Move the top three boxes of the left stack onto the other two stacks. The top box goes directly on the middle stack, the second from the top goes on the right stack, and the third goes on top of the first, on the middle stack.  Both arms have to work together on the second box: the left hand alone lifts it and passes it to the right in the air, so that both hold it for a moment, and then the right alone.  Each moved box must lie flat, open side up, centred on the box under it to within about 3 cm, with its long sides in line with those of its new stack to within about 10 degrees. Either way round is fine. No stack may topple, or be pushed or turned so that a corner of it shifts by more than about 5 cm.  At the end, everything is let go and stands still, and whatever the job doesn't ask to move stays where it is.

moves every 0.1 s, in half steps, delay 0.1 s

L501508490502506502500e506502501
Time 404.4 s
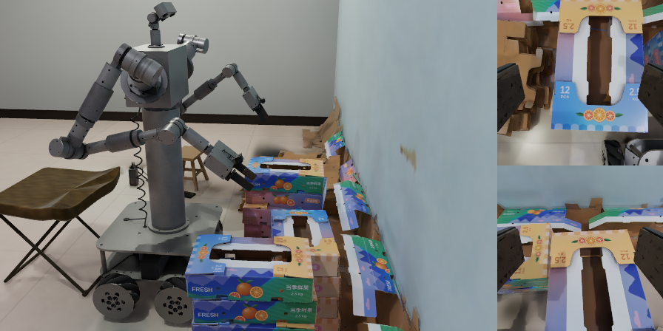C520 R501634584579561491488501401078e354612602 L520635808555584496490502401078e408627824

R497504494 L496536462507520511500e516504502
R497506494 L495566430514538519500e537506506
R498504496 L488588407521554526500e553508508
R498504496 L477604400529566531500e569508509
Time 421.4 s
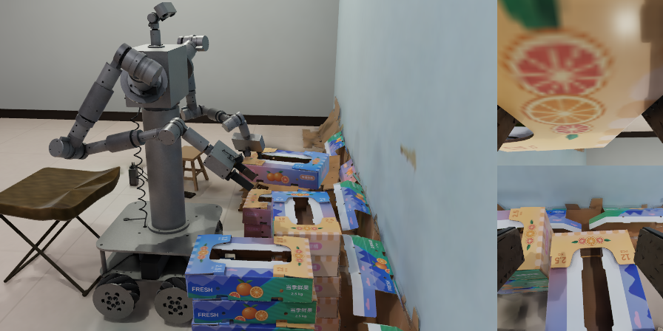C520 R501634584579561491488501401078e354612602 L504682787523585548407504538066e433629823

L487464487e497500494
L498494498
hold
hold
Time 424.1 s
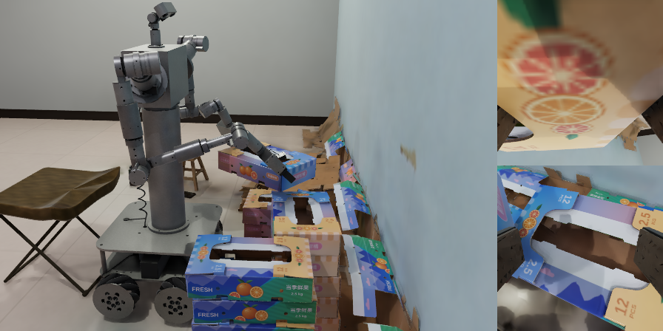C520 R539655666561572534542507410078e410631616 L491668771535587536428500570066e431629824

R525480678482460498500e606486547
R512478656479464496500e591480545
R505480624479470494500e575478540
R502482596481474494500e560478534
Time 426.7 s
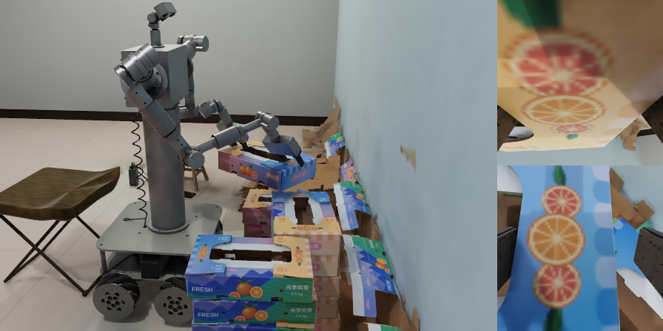C520 R550663709551578537571487431078e442624625 L491668771535586536428500569066e431629824

R504506502502502502500
R505510506504502504500
R505510506504500504500
R503506506502500504500
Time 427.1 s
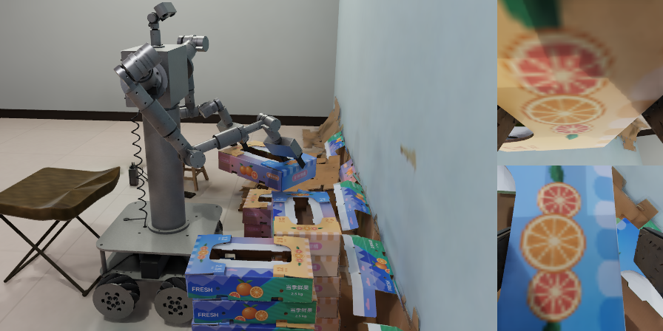C520 R551665710549578539571490430078e443624625 L491668771535586536428500569066e431629824

R502504504
R502504504502500504500e511498493
R503506506504500504500e511498491
R503506506504500504500
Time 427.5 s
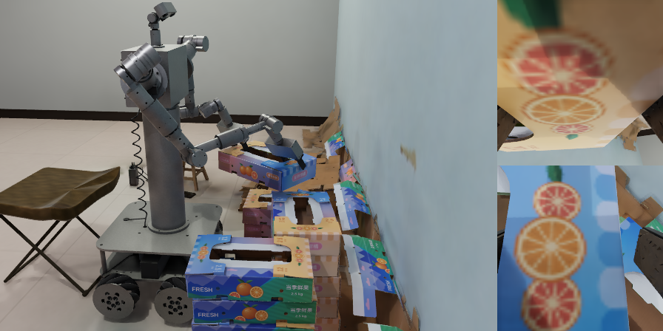C520 R551666710548578540571492430078e445623625 L491668771535586536428500569066e431629824

R500506504
R501506506504500504500
R501506506
R500502504
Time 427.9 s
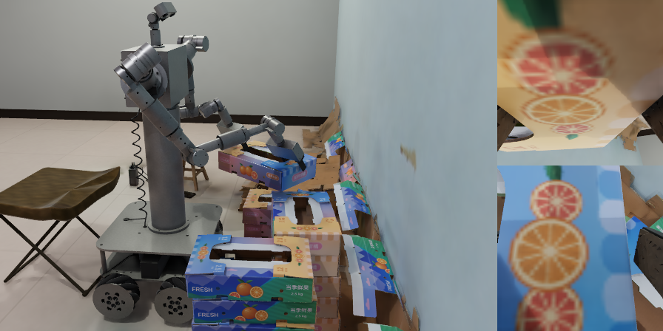C520 R552668711546579542571496430078e446623625 L491668771535586536428500570066e431629824

R500502504502500502500
R503504506504500504500
R503506506
R502506504502500504500
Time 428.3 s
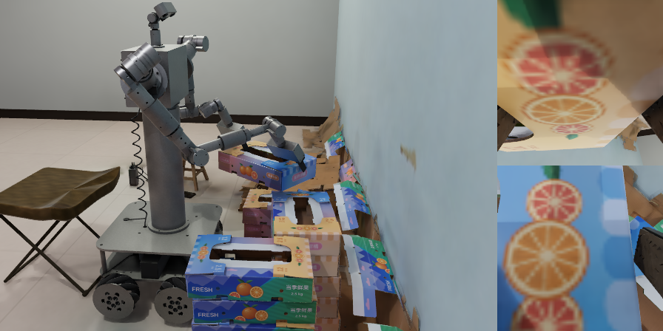C520 R552668712545579543571498429078e446622625 L491668771535587536428500570066e431629824

R500502504502500502492
R500500502500500500492
R498500500500500500483
R500500500500500500483
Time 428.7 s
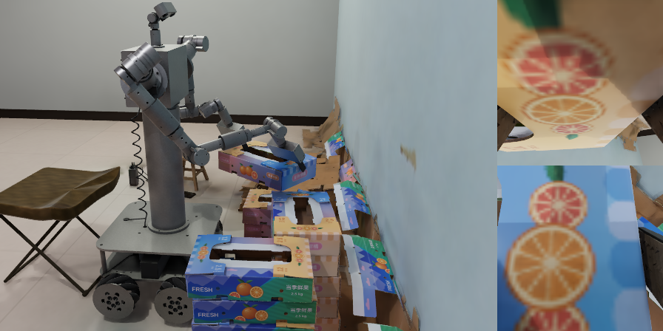C520 R552669713543579544571500430066e447622626 L491668771535587536428500569066e431629824

R500500500500500500483
R500498500500500500492
R500500500500500500492
R500500500500500500492
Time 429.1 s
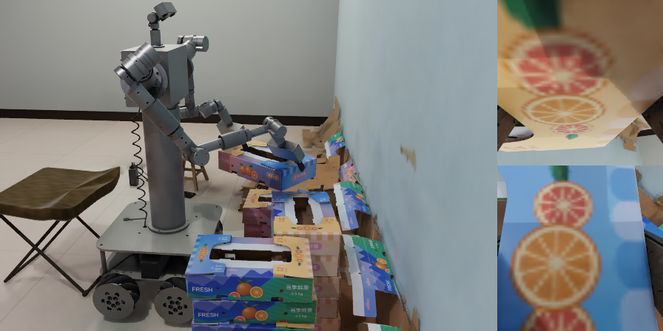C520 R552669713543579544571500430065e447622626 L491668771535587536428500569066e431629824

hold
hold
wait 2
L500500500500500500514
L500500500500500500513
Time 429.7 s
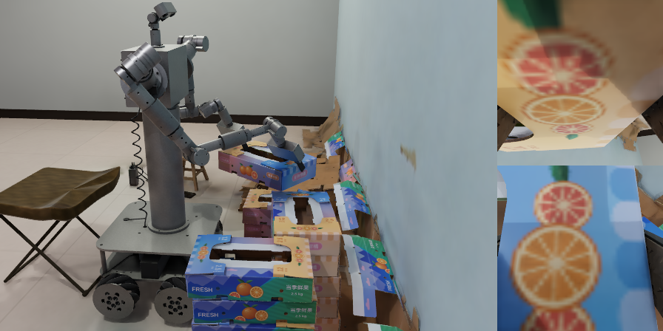C520 R552669713544579544571499430065e447622626 L491668771535587536428500569074e431629824

hold
hold
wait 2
L496492496
L493484495
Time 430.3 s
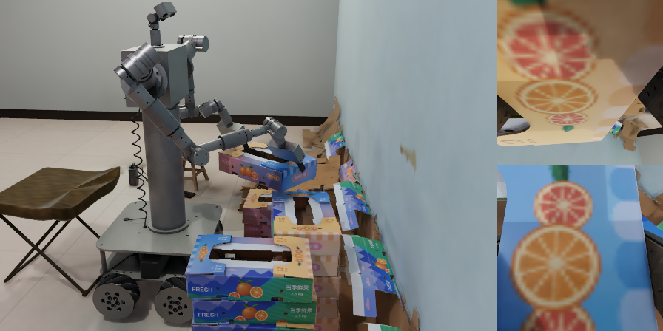C520 R552669712544579543571499430065e447622625 L491667771535586536428500569078e431629823

L493482493
L493480491
L493480491
L493480491
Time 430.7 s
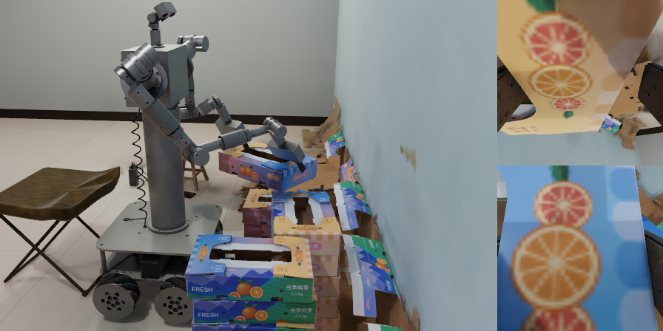C520 R552669712544579543571499430065e447622625 L489663769535586536428500569078e432629821

L491480491
L491482491
L493482491
L493480491
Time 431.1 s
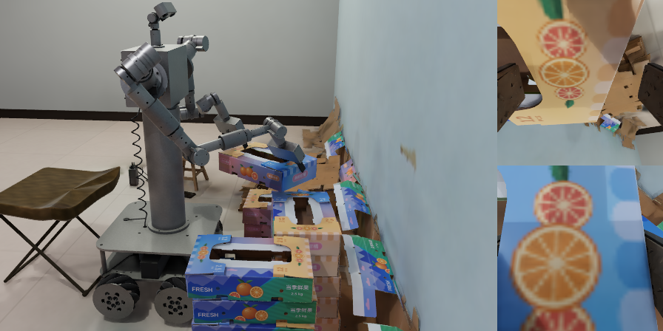C520 R552669712544579543571499430065e447622625 L487659768535586536428500569078e433630818

L493480491
L493482491
L493482491
L491480491
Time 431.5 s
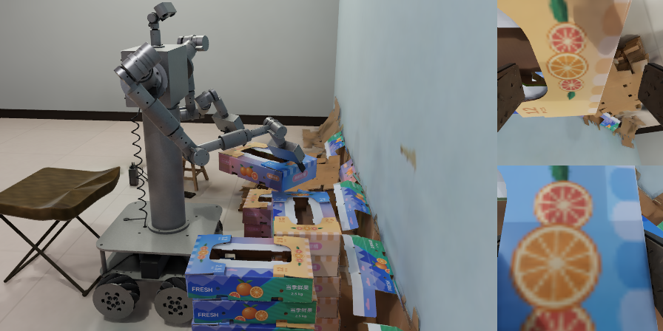C520 R552669712544579543571499430065e447622625 L486655766535586536428500569078e433630815

L495488494
hold
hold
hold
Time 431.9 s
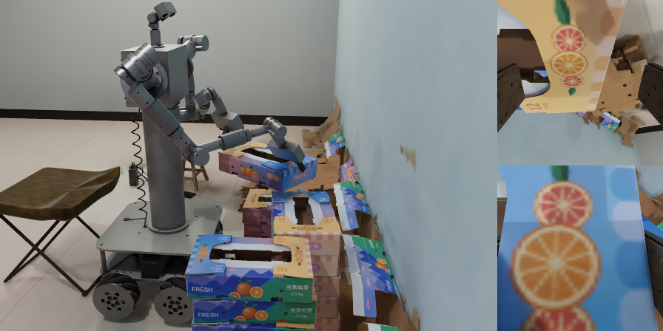C520 R552669712544579543571499430065e447622624 L485653765535586536428500569078e434630813

R501502492500498500490e503500494
R505506471496492502490e512500479
R508510441495484507490e524496459
R511510416493478507490e532494438
R513502396493474507490e538490424
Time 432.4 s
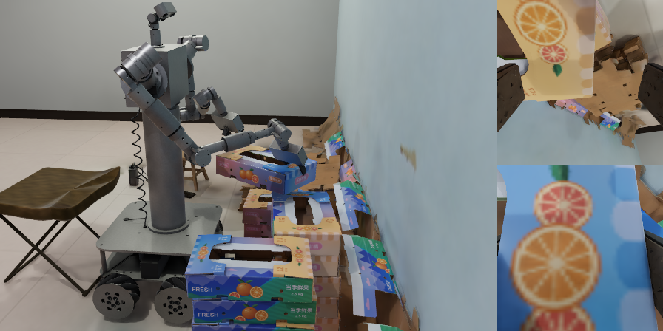C520 R553671702536582545579500438065e451621617 L485653765535586536428500569078e434630813

R512488386495468507490e541484413
R511476378498464504490e540478407
R509462380502464502490e536474406
R504450385504466500490e531470410
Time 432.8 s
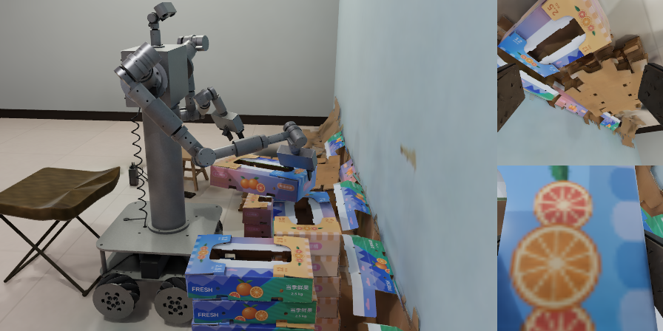C520 R555666678520583551593502462065e459617599 L485653765535586536428500569078e434630813

R499442400506468497490e526468419
R499446414506472497490e521470431
R499454436506478495490e515474448
R500472462504488498490e507486469
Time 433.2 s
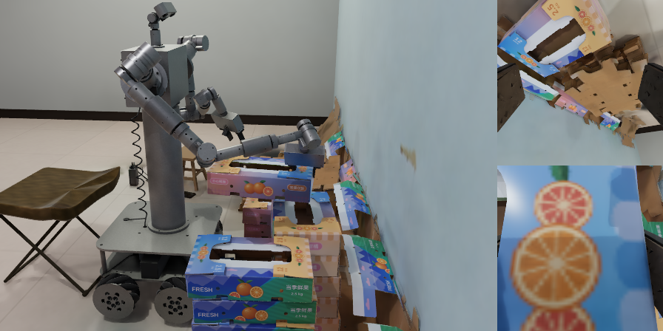C520 R554655660510581558599500483065e463612585 L485653765535586536428500569078e434630813

R501490486e503494490
hold
hold
hold
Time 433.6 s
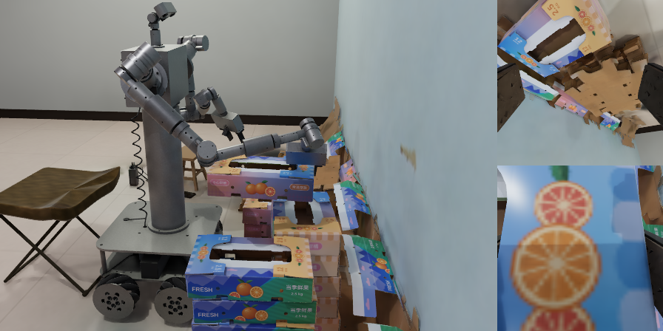C520 R554654658509580559599500485065e464610581 L485653765535586536428500569078e434630813

hold
R499506488e497500492
R497522454498496502490e493496477
R496540410498494502490e492490459
R490556368498494504490e484486439
R483558337499492506490e480480426
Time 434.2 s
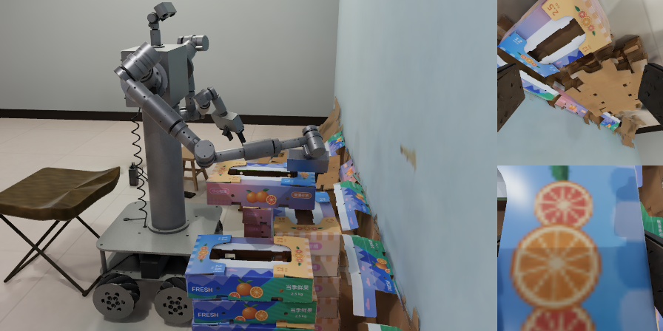C520 R553661641505581559599502490065e462608574 L485653765535586536428500569078e434630813

R479554317500494504490e478474422
R473544306502496502490e471470417
R468532310502498500490e470468423
R467520322502500498490e471468431
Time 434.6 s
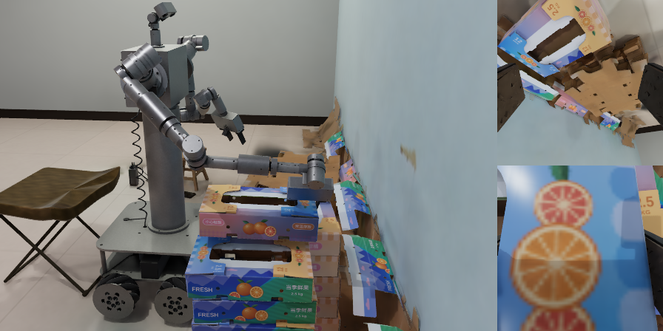C520 R547671602501580560600503495065e457603558 L485653765535586536428500569078e434630813

R469510344502502496490e472470441
R475502378502502496490e477476454
R484500429502502498490e485486475
R495500474e493494491
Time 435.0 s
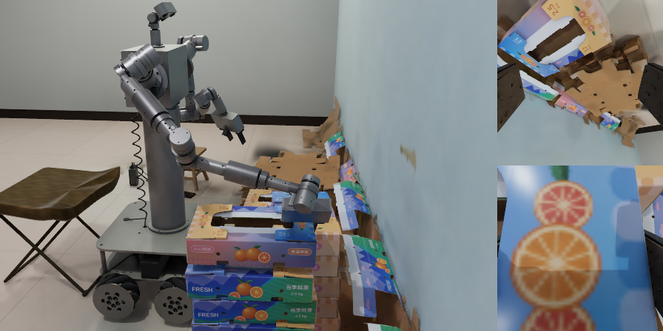C520 R543672577504579561600500494065e452598549 L485653765535586536428500569078e434630813

R499500494
hold
hold
hold
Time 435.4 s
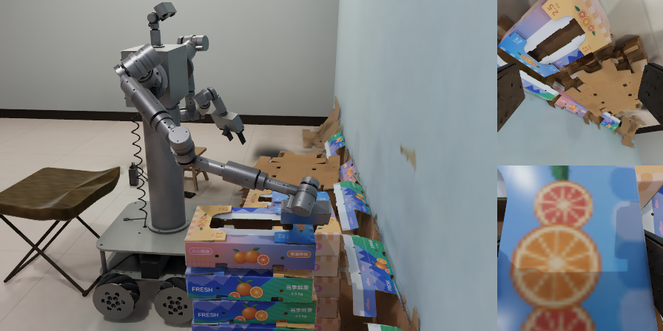C520 R542672575504579561600500494065e452597548 L485653765535586536428500569078e434630813

R500510504
R501520506
R501522506
R503522506
R502520502
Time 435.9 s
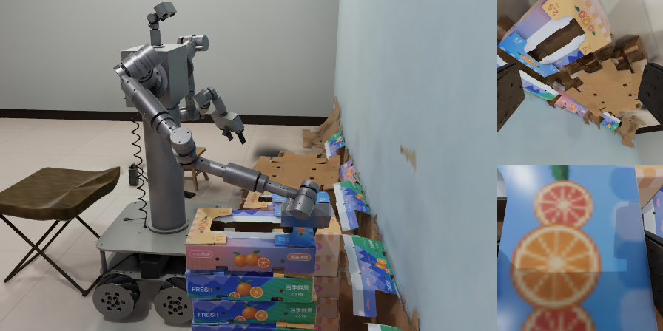C520 R543676576504579561600500494065e453598549 L485653765535586536428500569078e434630813

R500518502
R500516500
R500514500
R500506500500500500514
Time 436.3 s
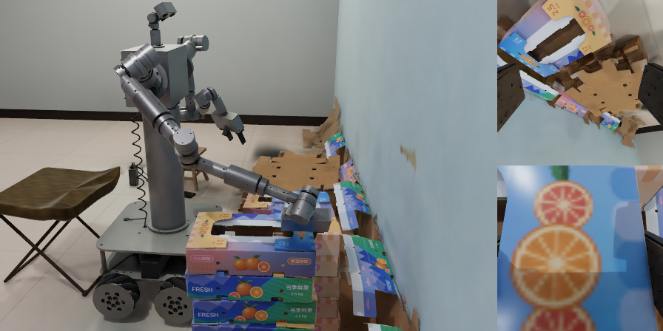C520 R543679576504579561600500494065e454599551 L485653765535586536428500569078e434630813

R500502500500500498513
R500502500500500498505
hold
hold
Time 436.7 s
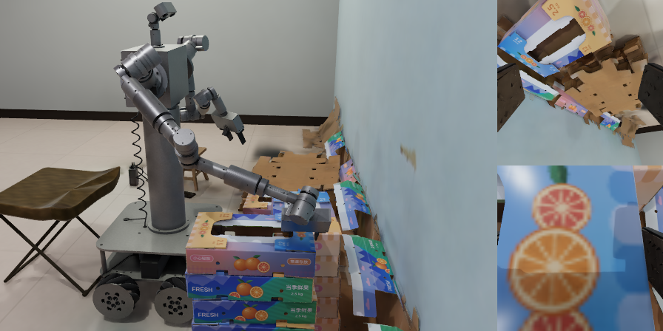C520 R543680577504579562600499494077e454599551 L485653765535586536428500569078e434630813

hold
R499492494
R499484488
R498482484
R500480484
R501480486
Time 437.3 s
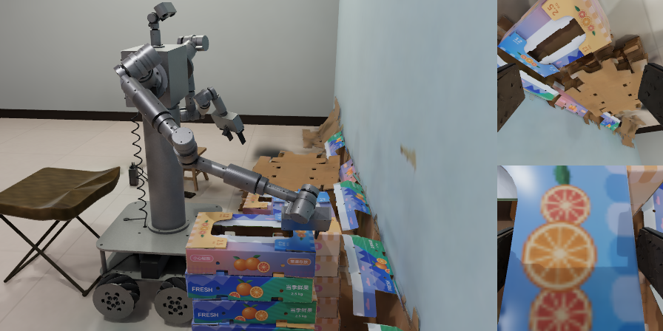C520 R543676574504579562600499494077e454598549 L485653765535586536428500569078e434630813

R499482486
R498482484
R500480484
R501482486
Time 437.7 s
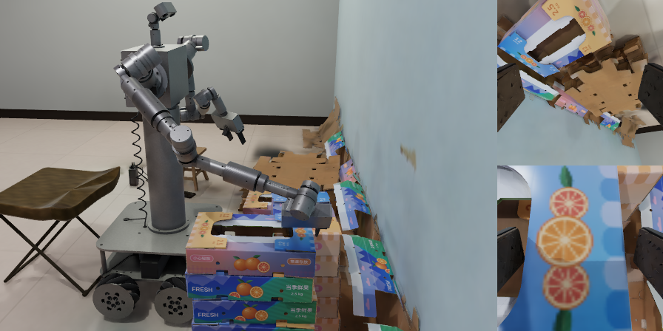C520 R542672571504579562600499494077e453596548 L485653765535586536428500569078e434630813

R499482486
R498482484
R498480484
R499482486
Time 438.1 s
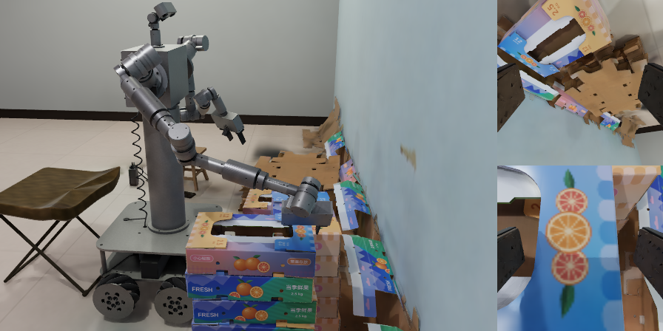C520 R542669568504579562600499494077e453594546 L485653765535586536428500569078e434630813

R500482484
R500480484
R499480486
R499482486
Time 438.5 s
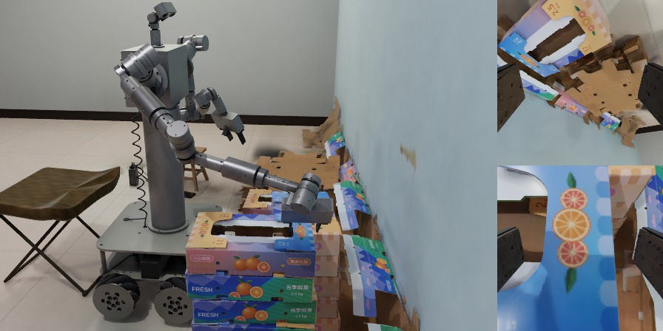C520 R542665565504579562600500493077e453593544 L485653765535586536428500569078e434630813

R498482484
R499490490
hold
hold
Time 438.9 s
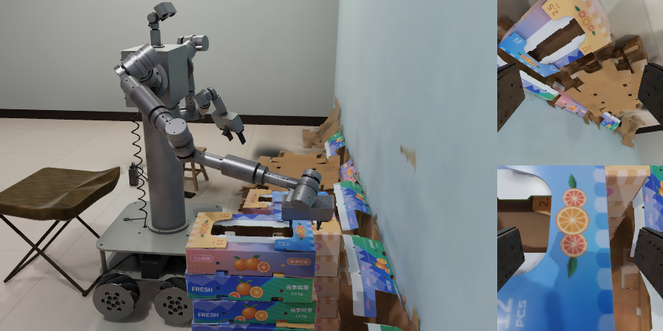C520 R542662562505579561600499493077e453591543 L485653765535586536428500569078e434630813

hold
L504506500e502500502
L512522495502498500500e506500501
L521544490504496500500e510500499
L531564489504494500500e516500498
L537584492504492502500e520500500
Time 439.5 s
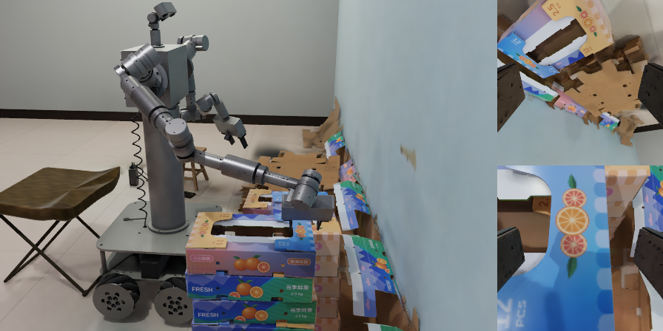C520 R542662562505579561600499493077e453591543 L489662763534586539426499567078e436630813

L542602498504490504500e524498497
L543614507505486506500e526498495
L544624517505482506500e530498495
L541630530505478506500e532498495
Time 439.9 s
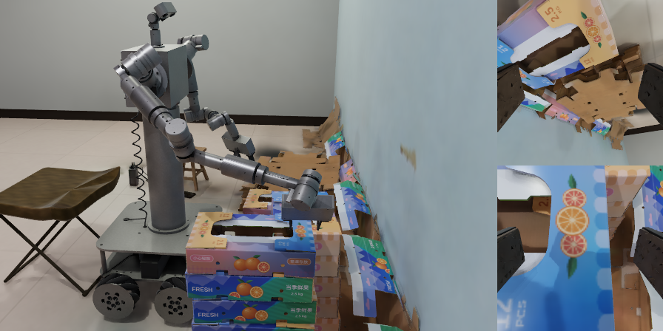C520 R542662562505579561600499493077e453591543 L498687764527586544420494559078e441630813

L535632545505474508500e532496495
L528628553503472508500e532496495
L522618558501470506500e528496497
L515608563500470504500e528496497
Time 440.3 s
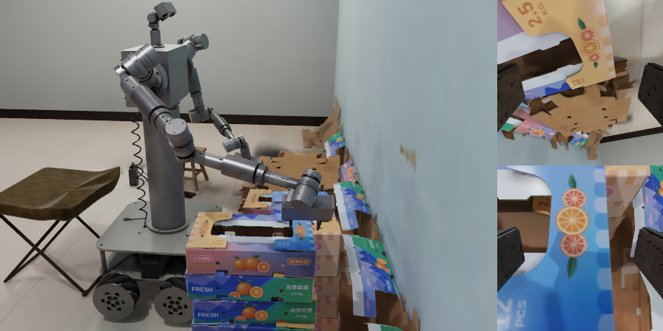C520 R542662562505579561600499493077e453591543 L504714775512586550409489541078e447629811

L509596563500470504500e524496497
L504578558500472502500e522496496
L501560548500476502500e518496498
L500542536500482502500e514498497
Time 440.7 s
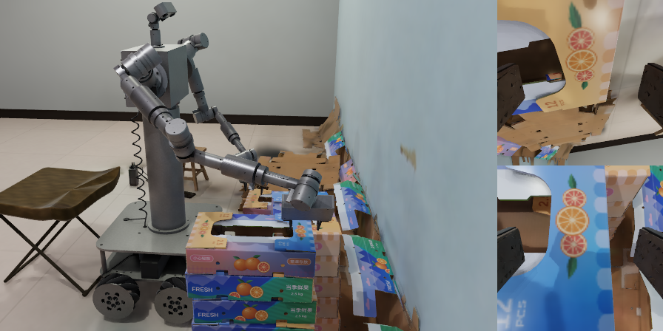C520 R542662562505579561600499493077e453591543 L505731786501586551404487523078e451628811

L498524522500490500500e506498499
L501508508e502500500
hold
hold
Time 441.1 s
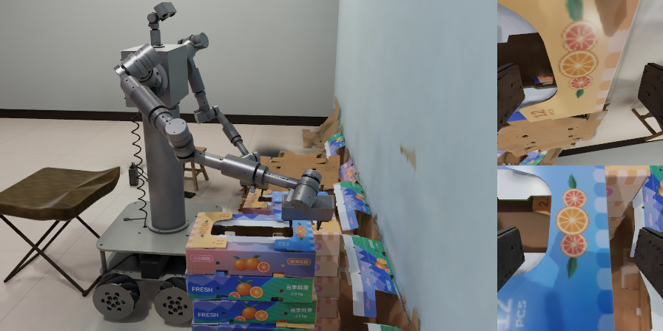C520 R542662562505579561600499493077e453591543 L505735790497586551402487517078e453628811

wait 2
L494510503
L491518507500498500500
L489520511
L489520511
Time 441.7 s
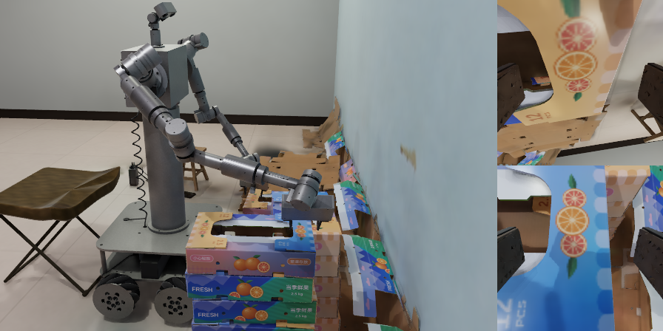C520 R542662562505579561600499493077e453591543 L504738792497586551402487516078e452628811

L489518511
L491518511
L491520513
L491518513
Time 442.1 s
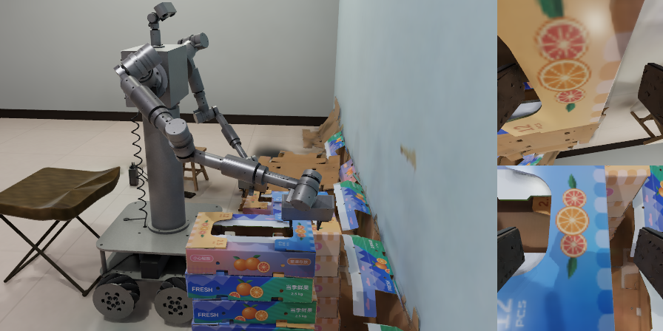C520 R542662562505579561600499493077e453591543 L502742794497586551402487516078e451628811

L495520513500498496500
L501520512499498490500
L505520510499500488500
L505518510499500486500
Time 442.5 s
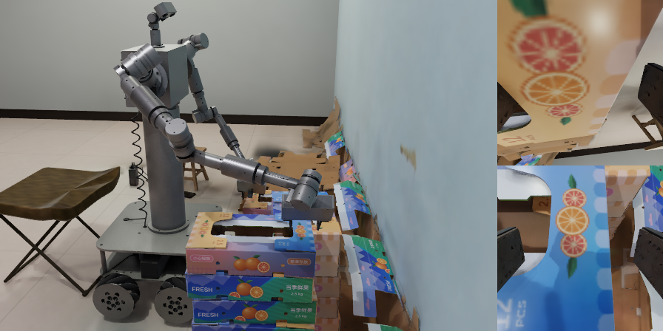C520 R542662562505579561600499493077e453591543 L502746796501587550401493515078e450629812

L505512508499500490500
L503510508499500494500
L505510506499500492500
L502506504499500494492
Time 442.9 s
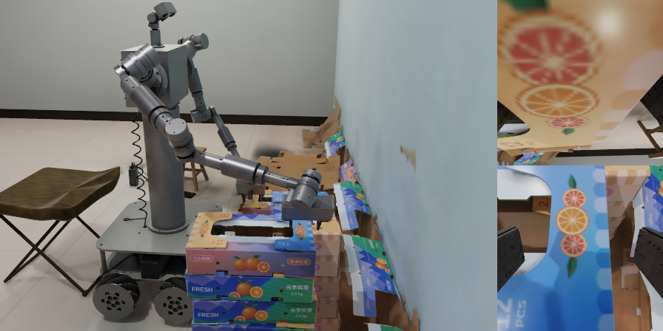C520 R542662562505579561600499493077e453591543 L503749797507587549401499515078e448629813

L500502502500500500492
L502496500500500500483
L500490500500500500483
L498484502500500500483
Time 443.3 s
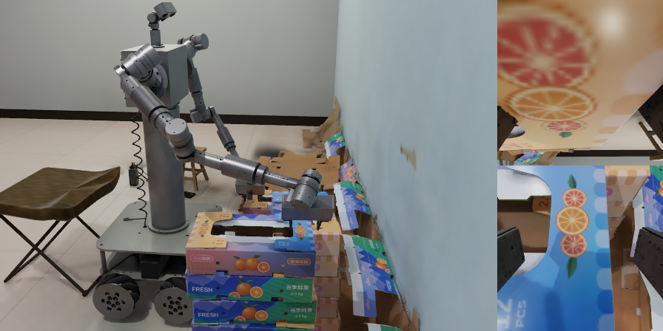C520 R542662562505579561600499493077e453591543 L503749798508587549401500515066e447629814

L500480502500500500492
L500480502500500500492
L500480502500500498492
L500480500
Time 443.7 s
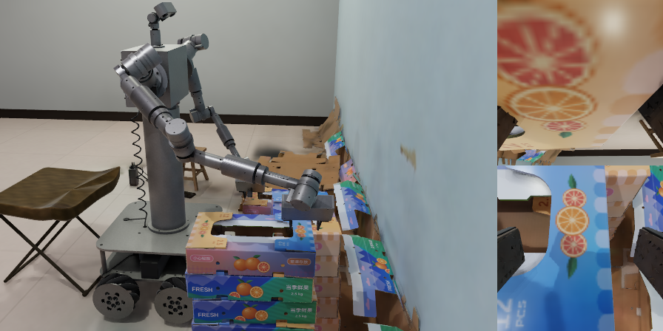C520 R542662562505579561600499493077e453591543 L503744797509587549401501516066e446629817

L500480500
L500488502
hold
hold
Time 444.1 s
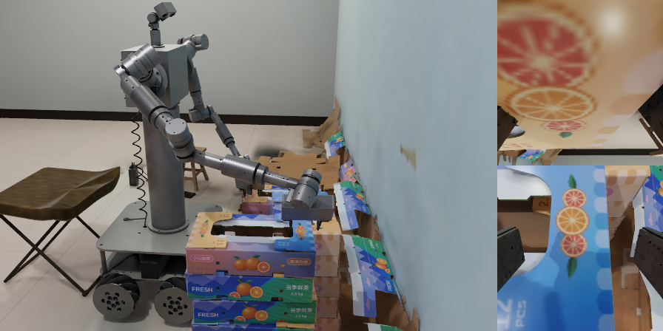C520 R542662562505579561600499493077e453591543 L503742798509587549401501516066e445629818

hold
L511486489e503500494
L536446462500508500490e506502485
L567396433500516498490e510502479
L587348414498520496490e515502468
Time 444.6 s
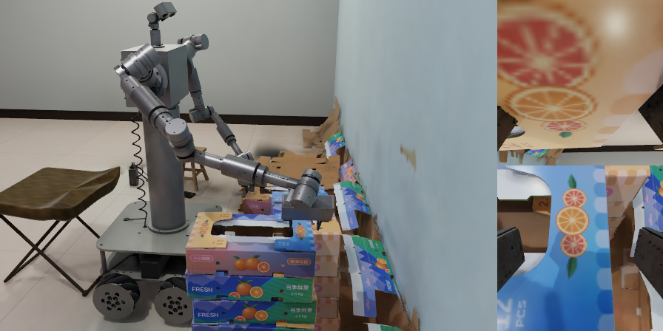C520 R542662562505579561600499493077e453591543 L511730791512586549403500522066e446629816

L590312420498520496490e516502464
L574300444500516496490e516502462
L555304470500510496490e514500462
L531326491500504498490e513500466
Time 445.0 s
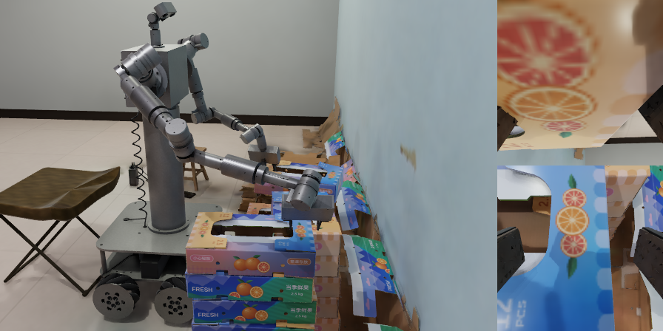C520 R542662562505579561600499493077e453591543 L526688779520586547406502535066e449629809

L512368503498502500490e509500473
L503424506e504500483
L500472502e501500494
L502494498
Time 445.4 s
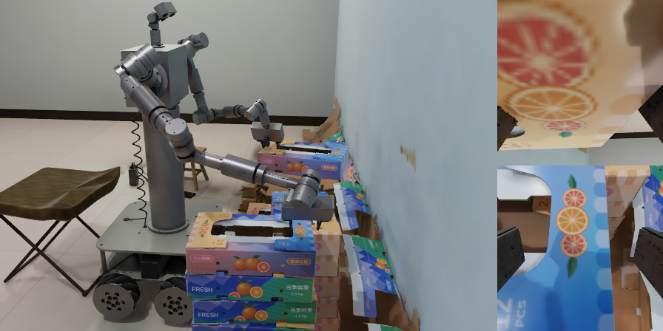C520 R542662562505579561600499493077e453591543 L528669780520587546407502536066e450629805

hold
hold
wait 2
L512502481500510500490e508498499
L544506425496534500490e535490490
